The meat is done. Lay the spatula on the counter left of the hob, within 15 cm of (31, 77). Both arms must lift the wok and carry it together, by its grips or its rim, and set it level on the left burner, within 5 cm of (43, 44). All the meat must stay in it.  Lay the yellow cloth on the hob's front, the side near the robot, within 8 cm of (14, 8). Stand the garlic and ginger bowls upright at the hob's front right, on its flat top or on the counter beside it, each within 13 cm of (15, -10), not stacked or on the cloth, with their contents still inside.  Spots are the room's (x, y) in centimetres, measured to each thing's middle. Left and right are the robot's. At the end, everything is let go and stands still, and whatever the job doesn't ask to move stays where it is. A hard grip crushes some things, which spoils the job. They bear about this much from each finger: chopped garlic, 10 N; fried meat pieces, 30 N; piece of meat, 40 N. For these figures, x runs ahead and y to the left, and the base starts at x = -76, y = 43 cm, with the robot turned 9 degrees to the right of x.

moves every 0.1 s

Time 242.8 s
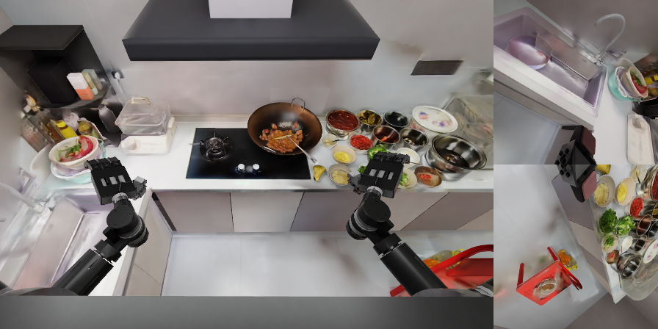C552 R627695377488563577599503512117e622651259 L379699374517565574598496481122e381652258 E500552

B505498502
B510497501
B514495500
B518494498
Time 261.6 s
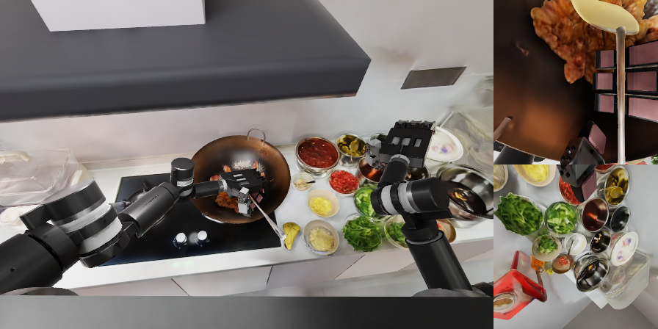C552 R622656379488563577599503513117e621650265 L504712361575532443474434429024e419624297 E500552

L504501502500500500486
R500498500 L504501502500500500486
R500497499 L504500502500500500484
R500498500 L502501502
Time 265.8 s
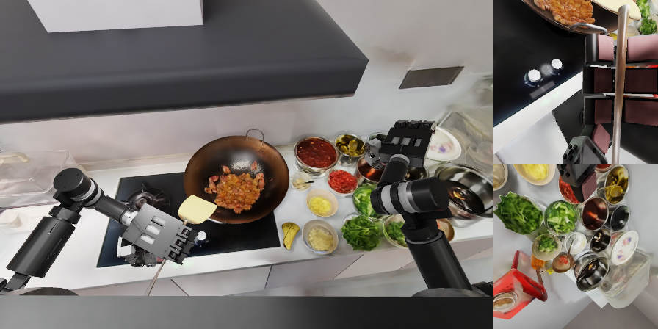C552 R622655379488562577599503513117e621649265 L438691308519554418411473462000e358645266 E500552

L441517521485460486500e460502448
L407523529484450488500e452495438
L367528530487443491500e448485433
L330528522490440498500e447474432
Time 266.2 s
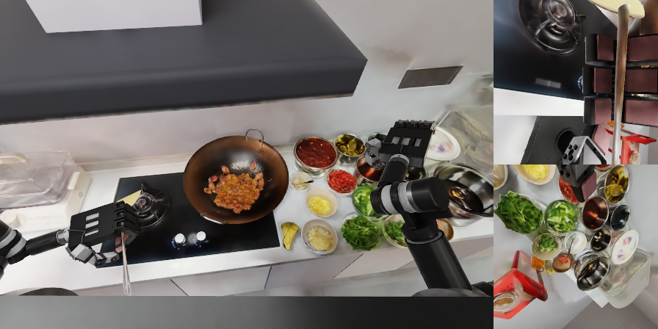C552 R622655379487563577599503513117e621649265 L389701322582532454461473412000e339641241 E500552

L396515506493467501500e470482462
L387509495495469504500e473478467
L322504490497452508500e462464455
L391500486498473506500e477476474
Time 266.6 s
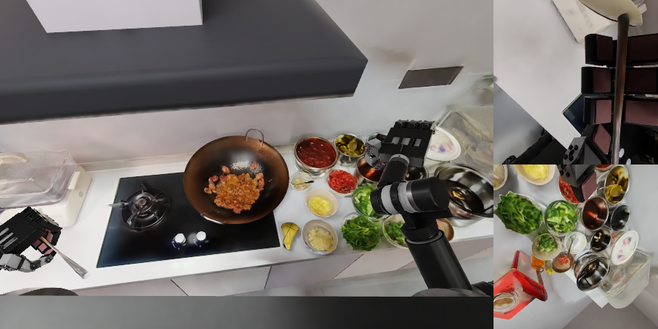C552 R621656380487563577599503514117e621649266 L331705319593537503516467407000e324630223 E500552

L409492482498479506500e483478480
L381485478499472508500e479472477
L419487480499481507500e485479485
L472494492499494503500e495492493
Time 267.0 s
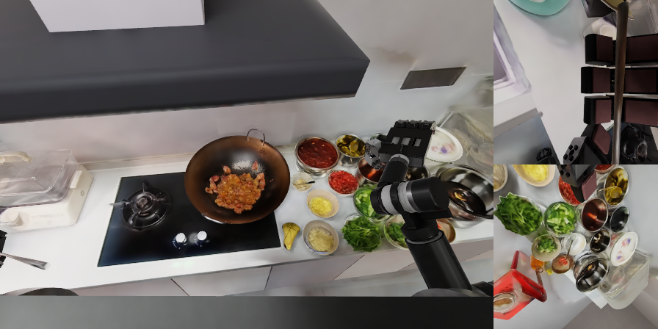C552 R621655379487562577599503514117e621649265 L295700313584546528545469416000e318622216 E500552

L497499498
hold
hold
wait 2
L500506501
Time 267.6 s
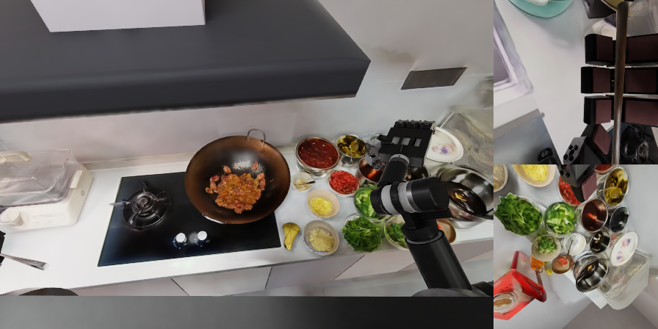C552 R622655379487562577599503513117e621649265 L295700313584546528545469416000e318622217 E500552

L500512501
L500508501
L500508501
L500512501
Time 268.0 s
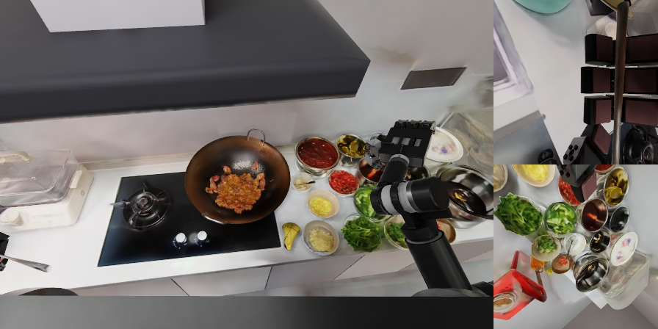C552 R622655379487562577599503513117e621649265 L294705312584547528545469416000e319624222 E500552

L501508502
L501508502
L500512501
L500508502
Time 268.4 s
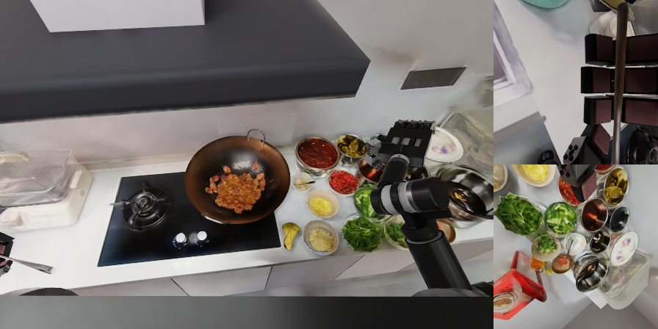C552 R622655379487562577599503513117e621649265 L295710313584547528545469416000e319625230 E500552

L500508502
L500512501
L500507504
L500506504
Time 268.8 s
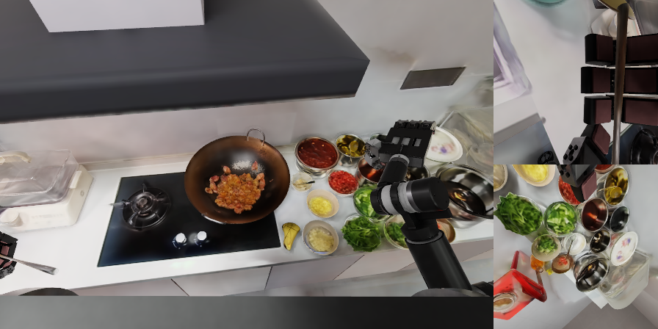C552 R622655379488563577599503513117e621650266 L295713313584546528545469416000e319626241 E500552

L500512501501500499500
L500511500
L500511500
R500497499 L500512501
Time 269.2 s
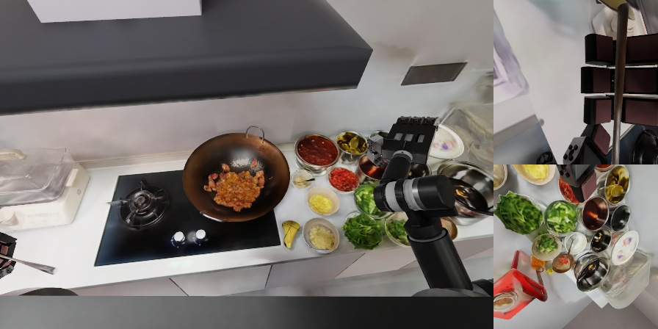C552 R626654382488563577599503513117e625652270 L299716316584546528545469416000e323629244 E500552

R500497500 L500510500
R500496500 L500510500
R500495499 L500513501
R500497500 L500511500
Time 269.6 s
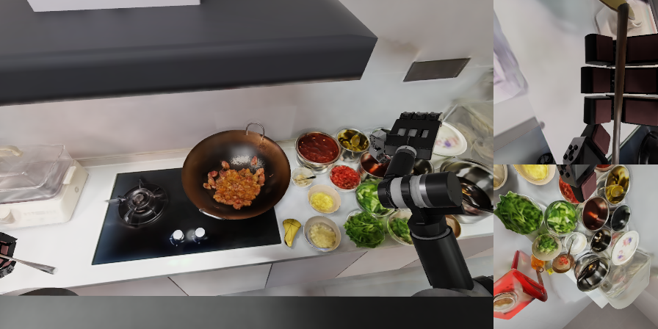C552 R624648374488563577599503513117e622650263 L297714309584546528545469416000e321627237 E500552

R500496500 L500510500
R500495500 L500513501
R500496500 L500511501
R500496500 L500510500
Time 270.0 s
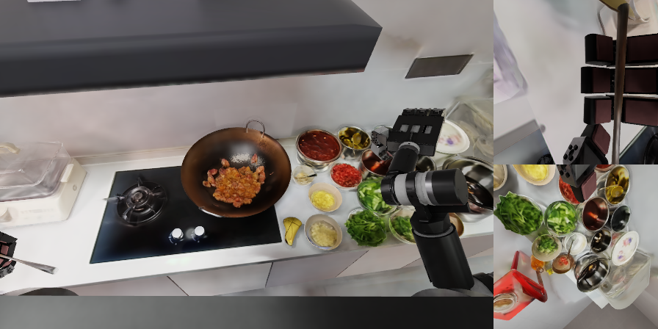C553 R626647375488562577599504512117e623651266 L298716313585546527544469416000e322629241 E500552

R500495500 L501513500
R500496500 L500511500
R500496500 L500510500
R501495499 L501513501
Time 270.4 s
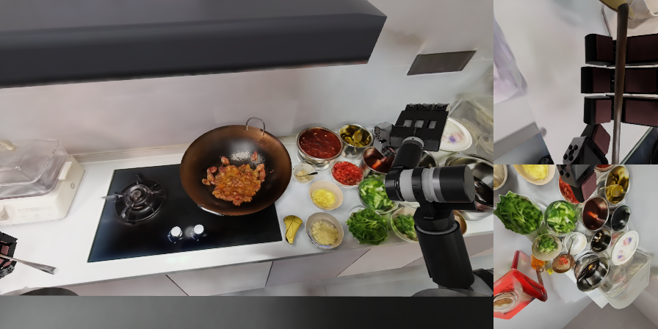C552 R625638380487563577599503514117e623646273 L298713311584546529546469417000e324626241 E500552

R500496500 L500511501
R500496500 L500510500500499500514
R500495499 L500513500500500500508
R500496499 L501510500
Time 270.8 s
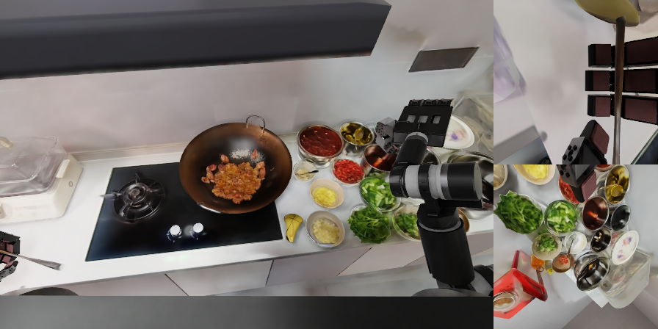C552 R625637377488563577599503512117e622648272 L298716314584546528545469416009e322630243 E500552

L500511500500500500509
R500496500 L500513500500500500510
R500497500 L500510500
R500497500 L500508499500500500513
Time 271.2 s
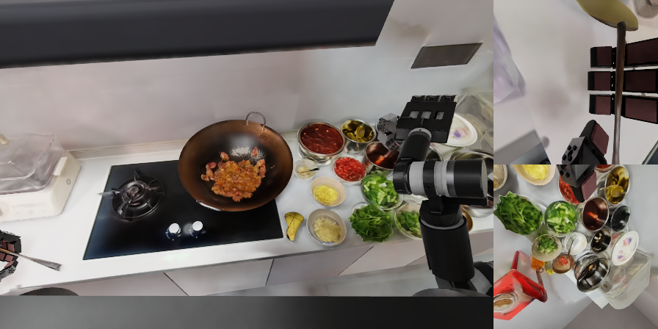C552 R622633375488562577599503512117e618647272 L295716312584546528545469416022e319630241 E500552

R500495500 L500509498500500500513
R500496500 L499507496500500500517
R501496499 L499502494500500499515
R500497500 L498501493500500500519
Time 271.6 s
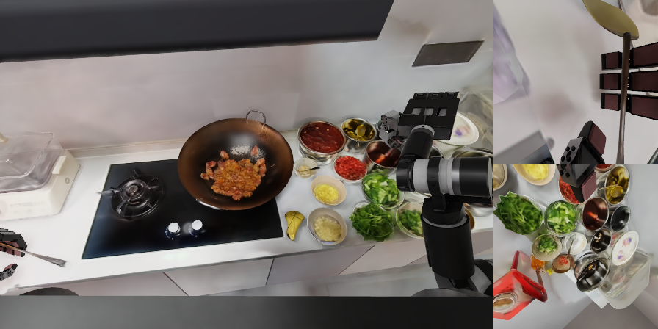C551 R628627378489562577599503512117e623642276 L300712315585545528544469416045e324626245 E500552

R500497500 L498500493500500500515
R500498500 L498500494500500500519
L498501494500500500515
L499497495500500500509
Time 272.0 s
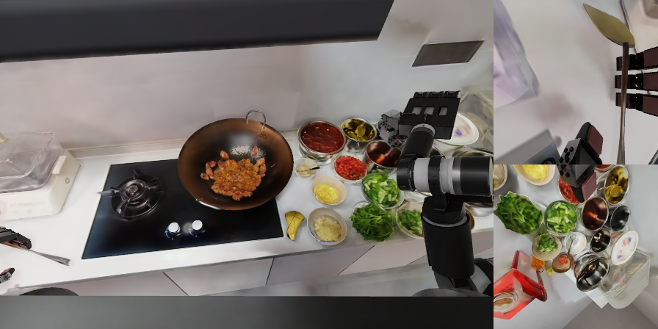C551 R628626378489562577599503512117e623642277 L299712312584546528545469416076e324626244 E500552

L500493497500500500505
L499489499
L500486500
L500490500
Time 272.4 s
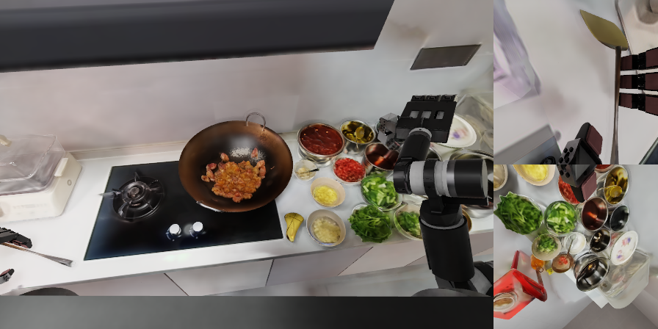C552 R625632376488563577599503513117e621645273 L296714307584545529545469416080e322628238 E500552

R500502500 L500490500
R500504500 L500487501
R501503499 L500489501
R500503500 L500490500
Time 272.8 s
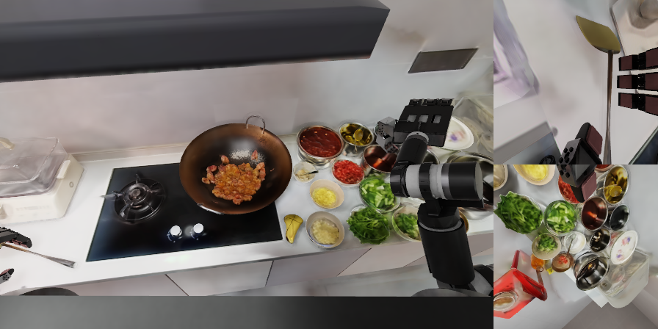C552 R625637377488563577599503512117e622648272 L296715309584545528545469416080e322629239 E500552

R500505500 L500487500
R500504499 L501489500
R500505500e501495493 L500497498e503497510
R500504500e502494494 L501500497e505500529
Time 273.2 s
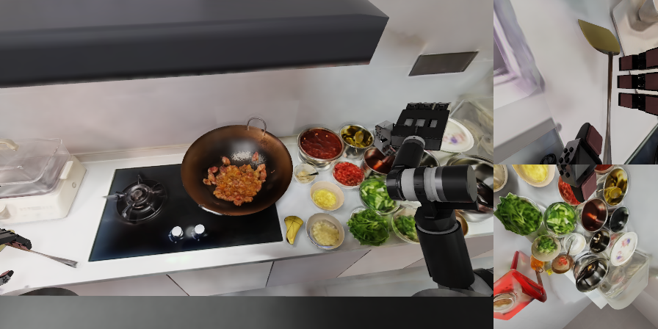C552 R625637380487562577599503514117e623646273 L297712306584546530546469417080e323626235 E500552

L499496505
R500503500
R500503500
R500502500
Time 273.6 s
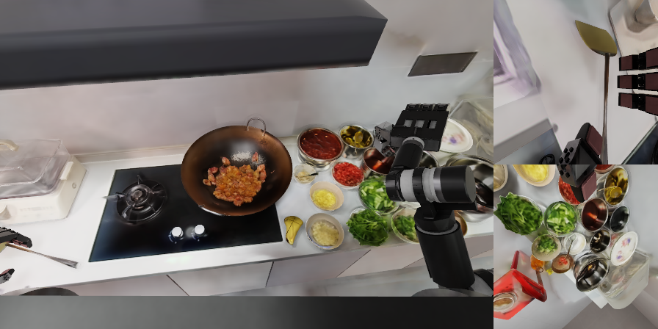C552 R622639378489563577599503512117e618646272 L293713313585545528544469416080e317627243 E500552

hold
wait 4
L500500501e500499501
L500499502499502500500e499498500
L501499504498503501500e497497496
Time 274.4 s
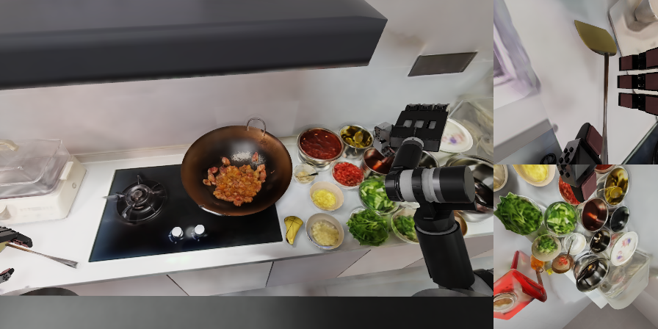C552 R622639378489562577599503512117e618646272 L293713314585546526543468416080e317626243 E500552

L501499506497504501500e496495493
L503498505495505501500e495494493
L504497507495506502500e494492491
L503495507495506503500e493492490
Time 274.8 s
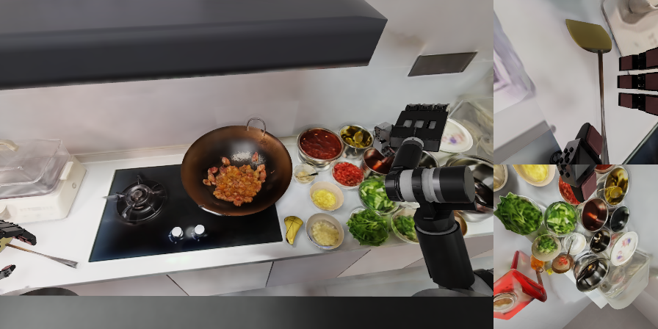C552 R622639378489562577599503512117e618646272 L294712316585549517538464415080e315624239 E500552

L506497507494507504500e493491488
L507495508494508504500e492490489
L511494507493508505500e492489488
L512493507494507506500e493489485
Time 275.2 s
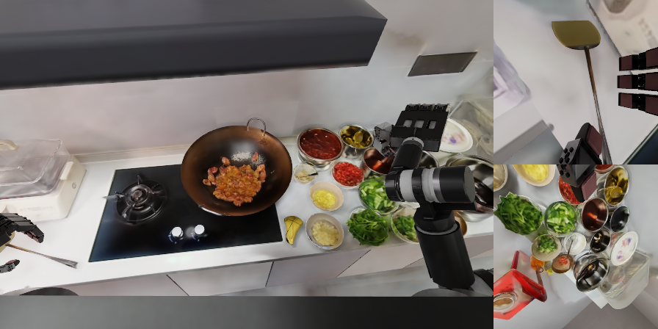C552 R622639378489562577599503512117e618646272 L298710320583556501531457415080e311619233 E500552

L515492506495508506500e492488487
L517491506495508506500e492487488
L519491505496507507500e492487487
L522490504497507507500e493487487
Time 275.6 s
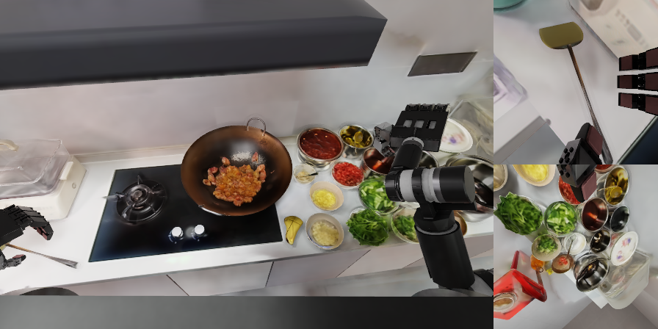C552 R622639378489563577599503512117e618646272 L305707323577563490526454415080e308615229 E500552

L524489503498507506500e493487489
L525488503499506506500e493487490
L526489501499506505500e494488491
L525489500500506505500e495489492
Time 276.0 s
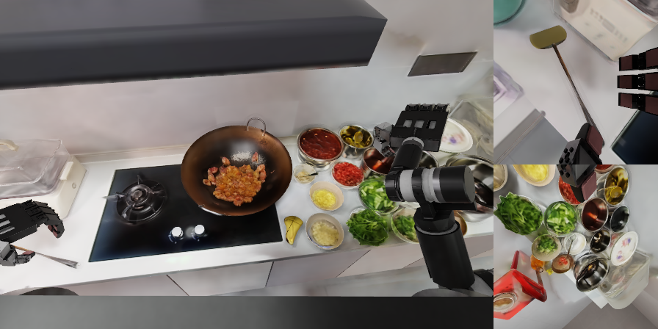C552 R622639378489563577599503512117e618646272 L317701324569570480522455414080e304609224 E500552

L523489500500505504500e495489493
L522491499500504503500e496491495
L518492499501503502500e497493495
L513494498501503501500e498495496
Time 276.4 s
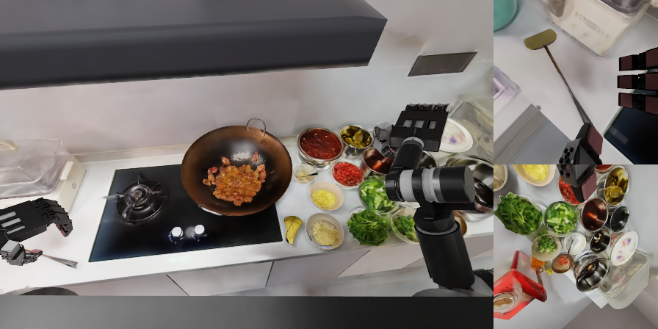C552 R622639378489563577599503512117e618646272 L326697324564573477519456412080e303605222 E500552

L507497499e499497498
L503499499e499498499
L501500499
hold
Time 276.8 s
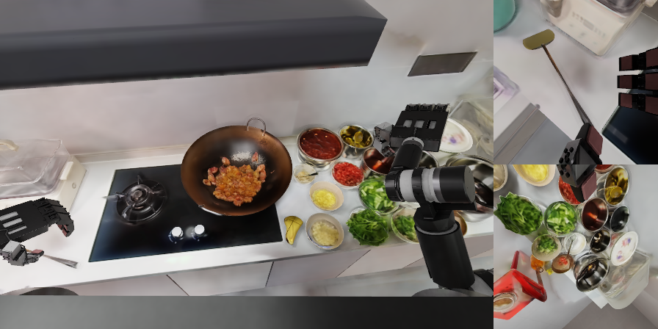C552 R622639378489562577599503512117e618646272 L327697323564573477518456412080e303605221 E500552

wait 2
L501501502e501501501
L504502510502497499500e503506502
L508503519504494498500e506512504
L513505527505492497500e509518507
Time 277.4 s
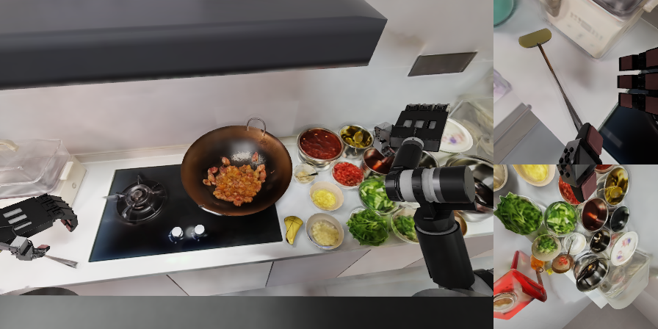C552 R622639378489562577599503512117e618646272 L330698330567573484523460411080e305609223 E500552

L517505535506490496500e513524510
L520505541506489494500e516528513
L524505547507487493500e520531517
L527503550508485492500e524533518
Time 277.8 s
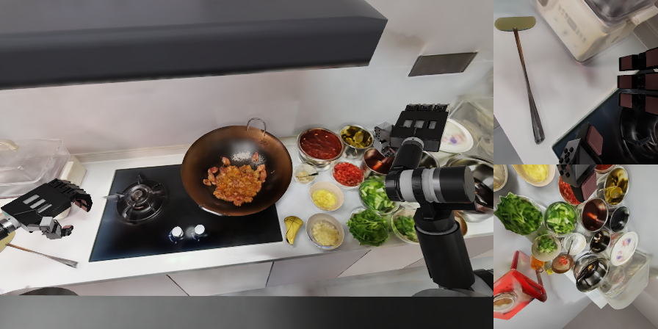C552 R622639378489563577599503512117e618646272 L339700349574567506537466414080e313621229 E500552

L530501552508484491500e528534521
L533500553507483491500e532534524
L537498552506482490500e536533527
L539496551506482489500e539531529
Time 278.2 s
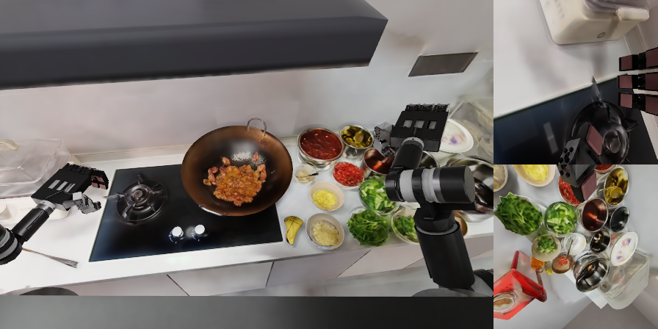C552 R622639378489563577599503512117e618646272 L353700372578553534556468424080e327636240 E500552

L542494549506483490500e543528531
L546492544504482488500e546525532
L549490540502483487500e548521533
L552489535501484487500e549517533
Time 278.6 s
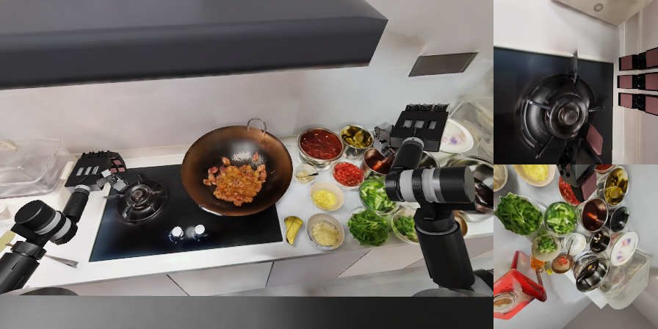C552 R622639378489563577599503512117e618647272 L372697390572538558569460440080e348646253 E500552

L553487530501484488500e550512532
L555485524500486489500e549508530
L556485518499488489500e548504528
L555484514498489489500e547501526
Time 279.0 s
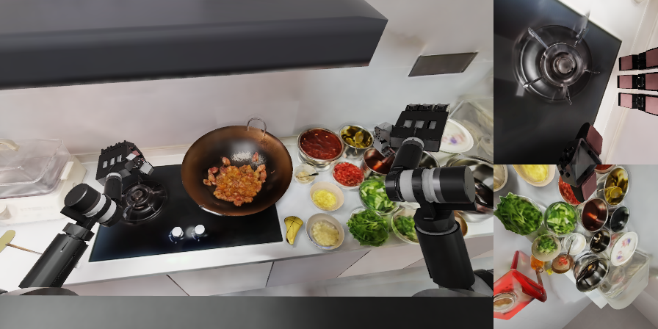C552 R622639378489563577599503512117e618646271 L395691399563527573573447457080e369649265 E500552

L553483509497490490500e545498523
L550483504497491491500e541496520
L547484501498492492500e537494517
L542485499498494493500e532493514
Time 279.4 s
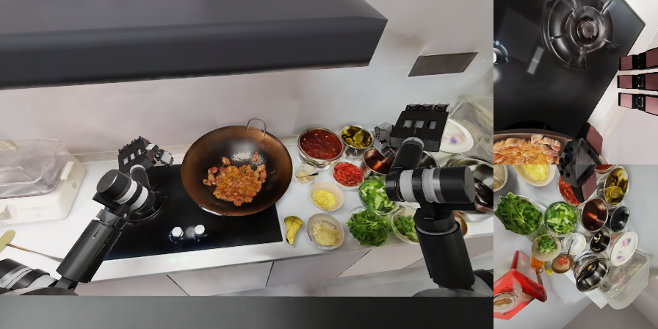C552 R622639378489563577599503512117e618647271 L415684400556523580570436469080e386648273 E500552

L536487497497495495500e527493511
L529489497498496496500e522494509
L521491497499498497500e515496505
L511495498e508497503
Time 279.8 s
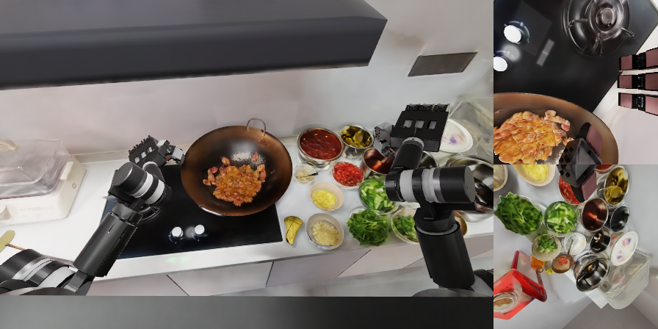C552 R622639378489563577599503512117e618646271 L426681398553522582568431475080e394646276 E500552

L504498500e503499502
hold
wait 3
R497502503500499501500e499500501
R488508510501498504500e496499503
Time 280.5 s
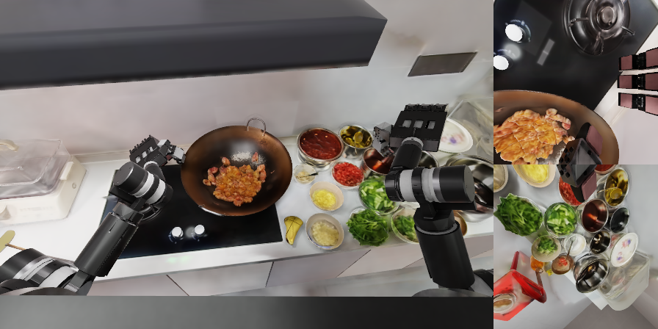C552 R621640380487562577599505513117e617646272 L427680398553522582568431475080e395646277 E500552

R475515520502497507500e492498507
R464522527502495510500e488496510
R454527531501493513500e485495512
R446531533501493515500e483494514
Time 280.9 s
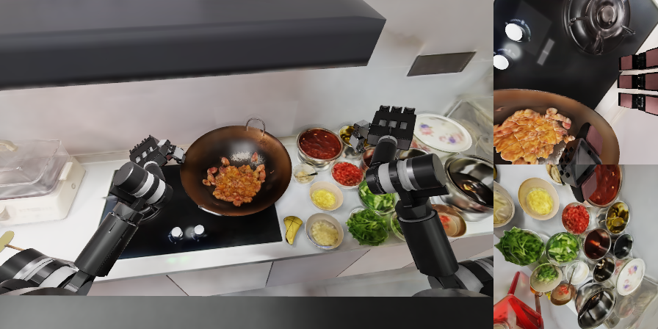C552 R603651393469555578595523521117e612645276 L427680398553522582568431475080e395646277 E500552

R440532533502493517500e481493515
R437533530501493517500e480492515
R436533526500494518500e480491516
R437531522500495518500e480490515
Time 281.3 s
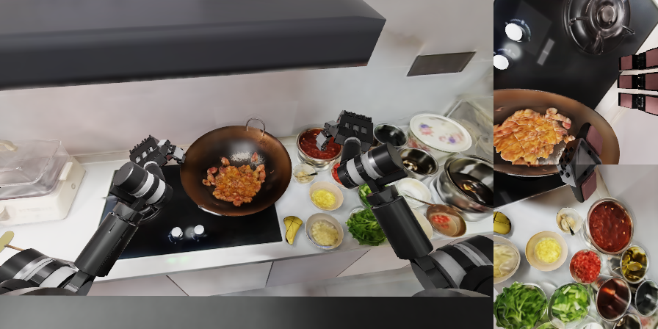C552 R575666406448541575582548531117e604641283 L427680398553522582568431475080e395646277 E500552

R442528518500495517500e481491513
R448524513499496516500e482491511
R457521509499498513500e484491510
R465516507499498511500e487492508
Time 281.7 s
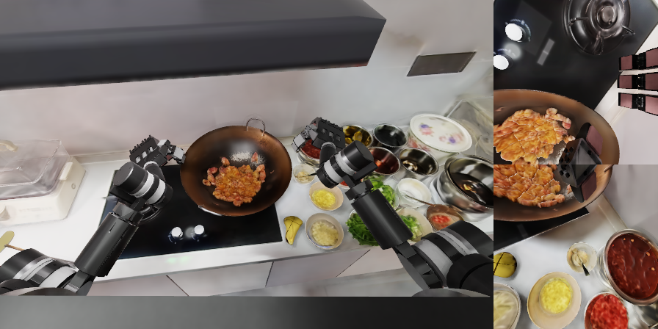C552 R553676412436527572566566534117e597638288 L426680398553522582568431475080e395646277 E500552

R475511504499499508500e491494506
R486506502499500504500e495497503
R495502500e498499501
hold
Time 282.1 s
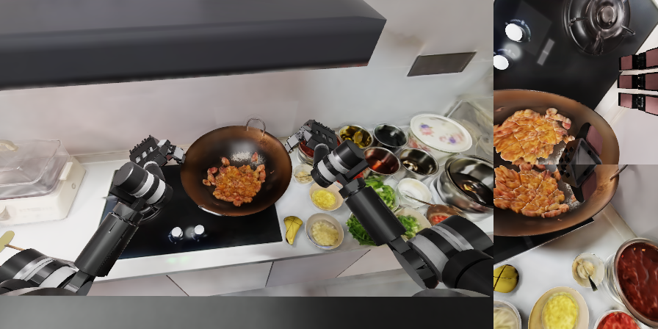C552 R548678413434524571562570534117e594636289 L427680398553522582568431475080e395646277 E500552

hold
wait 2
R498503500500500500485 L502503500500499499496
R497506500501500500485 L503506500
R496506500501499500486 L503507499499500500496
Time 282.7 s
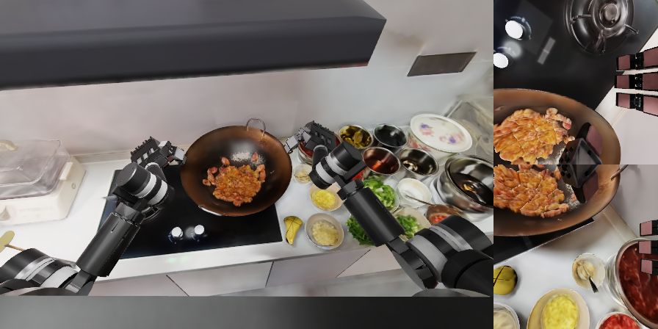C552 R547680413434523572562570535094e594636289 L427682398552522582568430476073e396646277 E500552

R495507499500499500485 L503507499
R495507499500500500487 L504507500500500500496
R496507499500500500485 L504507500
R495508499500500500493 L505508500
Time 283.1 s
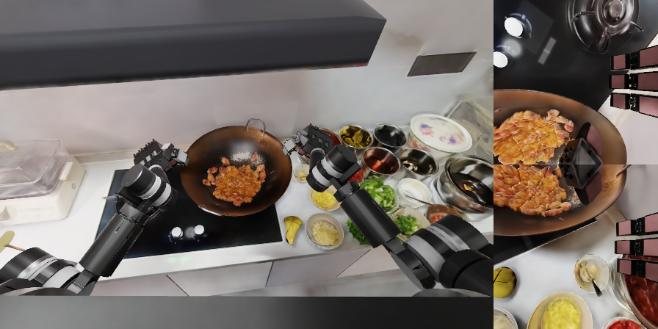C552 R545683412434523571562570535073e592636289 L429685398552522582568430476065e397645277 E500552

R494509500500500500491 L505509500
R494510499500499500496 L506510500500499500495
R494511499 L506511501500499500495
R496507500 L504506500
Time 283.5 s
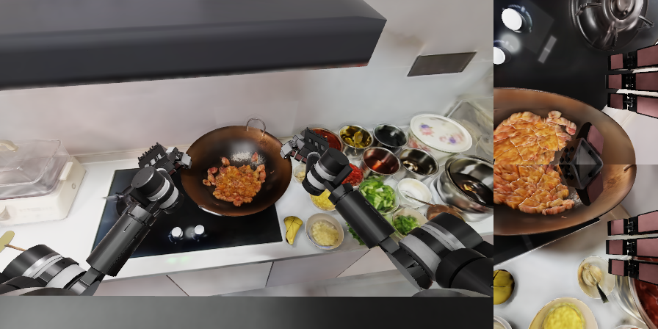C552 R543688412433523571561570535058e590636289 L431690398551522583568430477060e400645277 E500552

R495507499 L504506500
R494510499 L506510501
R496507499 L504507501
R496507499500500500495 L504508500500500500494
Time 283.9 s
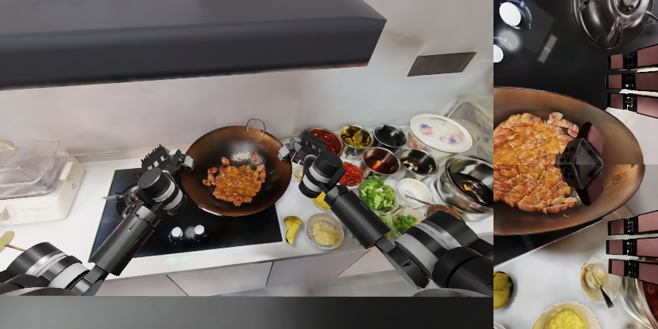C552 R541691412433523571561571535056e587635290 L433693398551522583568430477056e401644278 E500552

R494510500500500500495 L505511500500500500494
R496507500 L503507500
R500505500500500500486 L500505500500500500486
R502507500500500500486 L499507500500500500486
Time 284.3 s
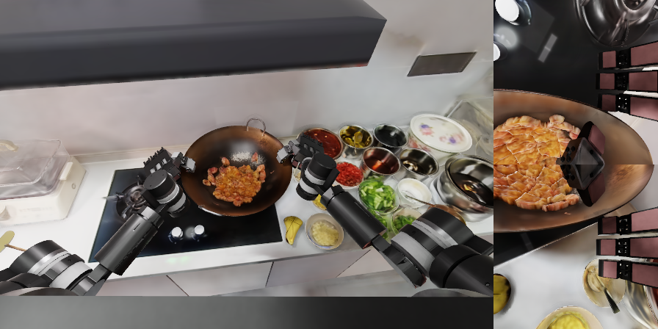C552 R540694412433522571561571535038e585634290 L434696398551522583567430477038e402644279 E500552

R501504500500500499486 L499504500499500500486
R500500500500500500485 L500500500500500500485
hold
hold
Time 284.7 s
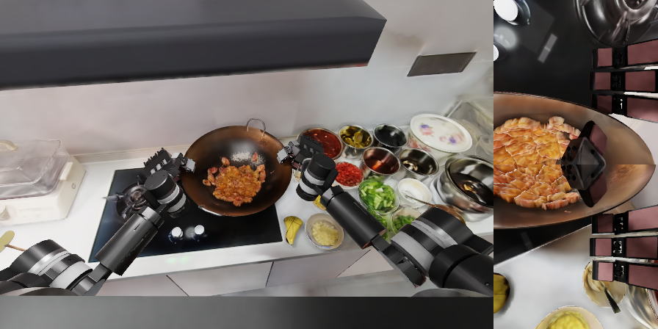C552 R540695412433523571561571535024e585634290 L434697398551522583568430477023e402644279 E500552

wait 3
R500500500500500500487 L500500500500500500487
R500500500500500500487 L500500500500500500487
hold
hold
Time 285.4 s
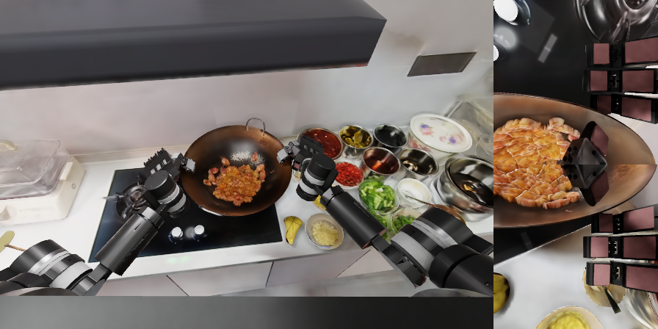C552 R540695412433523571561571535009e585634290 L434697398551522583568430477008e402644279 E500552

hold
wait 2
R500494499 L500494499
R500489499 L500489499
R500487499 L500488499
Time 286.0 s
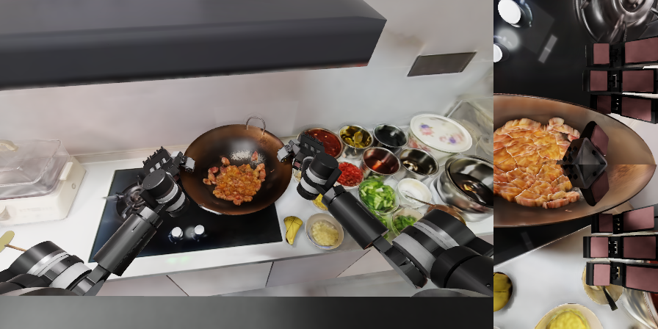C552 R540692411433523571562570535009e586635290 L434694398551522583568430477008e402644278 E500552

R500487498 L500487498
R500487499 L500487499
R500488499 L500488499
R500488498 L500488498
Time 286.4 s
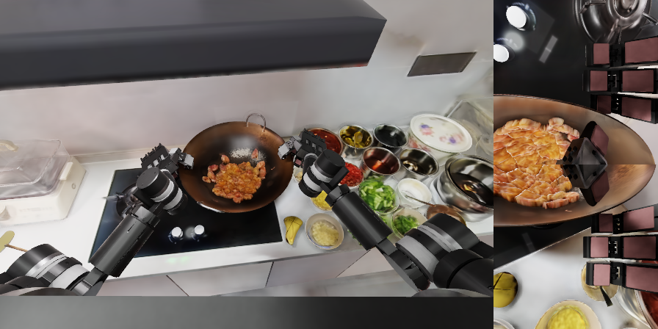C552 R540687410433523571562570535009e588636289 L434689397551522583568430477008e401644277 E500552

R500487498 L501487499
R500492500 L500492500
R500498501 L500498500
hold
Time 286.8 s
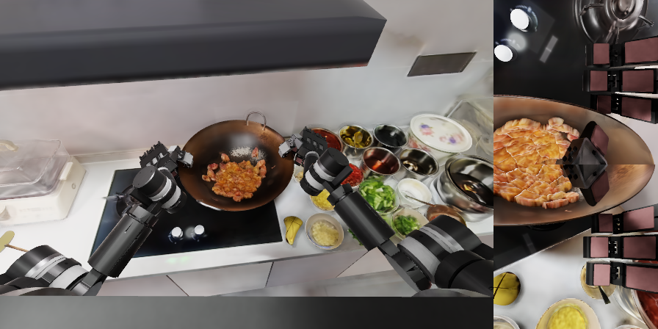C552 R540685410433523571562570535009e589636288 L434687397551522583568430477008e401645277 E500552

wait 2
B501503506
B501506512
B501508517
B501511520
B501512522
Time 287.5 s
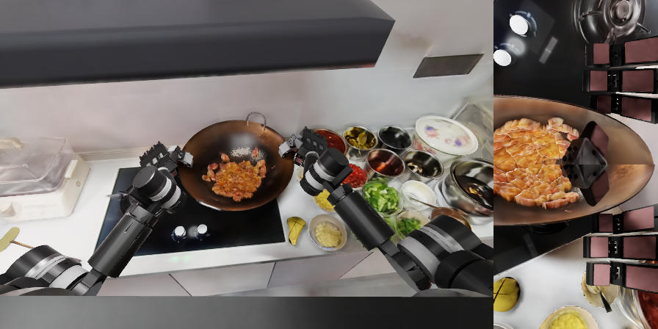C552 R545685409433523570561571536009e595637288 L439687395551522583568430477008e407645275 E500552

B501513523
B501514524
B501514524
B502514525
